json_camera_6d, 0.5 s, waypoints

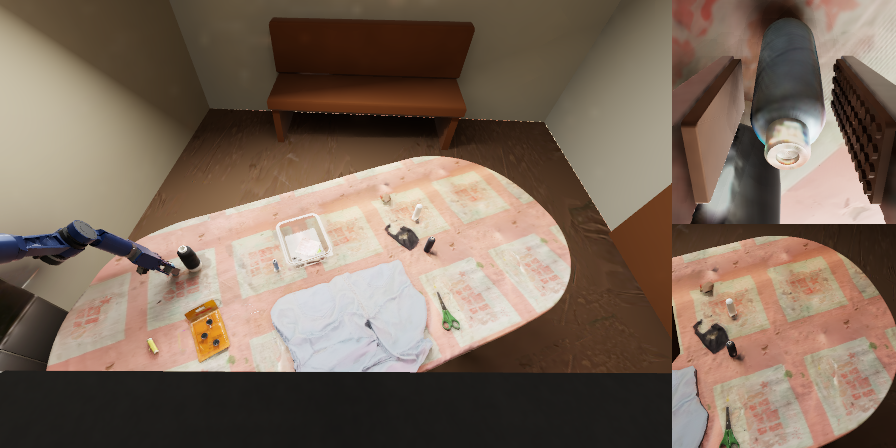R 510 -101 362, 0 -23 97, 100 -2 0, 75. L -568 152 1007, 16 40 90, -82 -45 35, 34. Base. Camera 929, -1 -61 -79
{"right": {"position": [0.510, -0.101, 0.362], "rotation": [-0.019, -0.972, -0.234, 1.000, -0.019, -0.001], "gripper": 0.075}, "left": {"position": [-0.568, 0.152, 1.007], "rotation": [-0.549, 0.795, -0.258, -0.820, -0.452, 0.352], "gripper": 0.034}, "base": [0.000, 0.000, 0.000]}

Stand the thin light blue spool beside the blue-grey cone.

{"right": {"position": [0.510, -0.101, 0.362], "rotation": [-0.018, -0.972, -0.233, 1.000, -0.019, -0.001], "gripper": 0.075}, "left": {"position": [-0.575, 0.160, 0.951], "rotation": [-0.546, 0.788, -0.283, -0.824, -0.445, 0.349], "gripper": 0.042}, "base": [0.000, 0.000, -0.001]}
